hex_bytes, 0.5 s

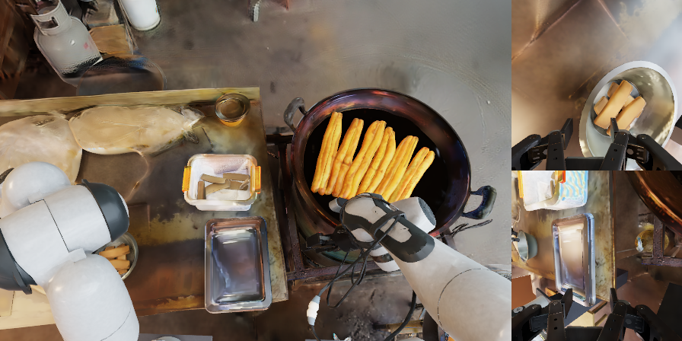R 161 976 238, -62 79 -4, 78 62 4, 56. L -535 1091 288, 32 92 -23, 75 -39 -53, 56. Camera 1148, 0 89 45, 100 0 0

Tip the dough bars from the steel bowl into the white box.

7FF8047FA80380180860A7FE7FF7FF800800800604
